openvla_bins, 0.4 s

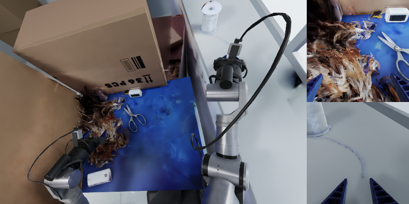R 367 -217 641, 39 -70 60, 91 22 -34, 36. L -325 170 780, 14 -53 84, 97 -9 -22, 103. Camera 850, -25 -35 -90

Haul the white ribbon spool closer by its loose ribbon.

136 125 129 131 129 127 86 128 128 128 128 128 128 255
